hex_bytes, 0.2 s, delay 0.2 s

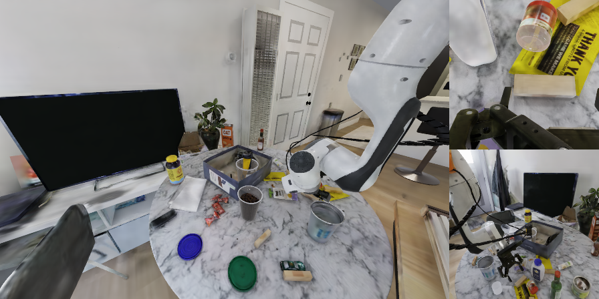R 392 489 499, 49 77 41, 64 0 -77, 88. Camera 530, -1 44 90, 100 3 0

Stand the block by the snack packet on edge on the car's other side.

8028058027FB80B806011
